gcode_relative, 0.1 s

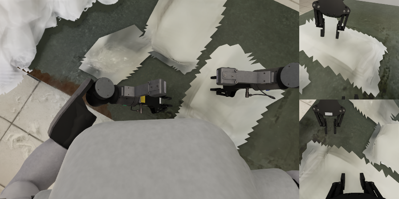R 290 -215 144, 20 54 -82, 98 -14 15, 31. L 255 -64 72, -5 -79 -61, -100 7 0, 19. Camera 96 14 905, 20 -2 -98, -8 -100 0

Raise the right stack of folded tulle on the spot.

T1 G91 G1 X0.1 Y-0.4 Z0.4 A0.0 B0.0 C0.0 S30.5
T2 G91 G1 X0.0 Y0.0 Z0.0 A0.0 B0.0 C0.0 S18.0
